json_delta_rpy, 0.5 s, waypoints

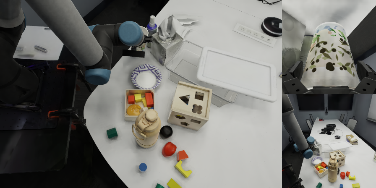R 476 250 133, 12 63 -77, -98 19 0, 79. Camera 446 -373 791, 3 45 -89, 100 -7 0

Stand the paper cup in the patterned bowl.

{"arm": {"position": {"x": 26.5, "y": -159.4, "z": 0.0}, "rotation": {"roll": 0.5, "pitch": 0.1, "yaw": -4.1}}}
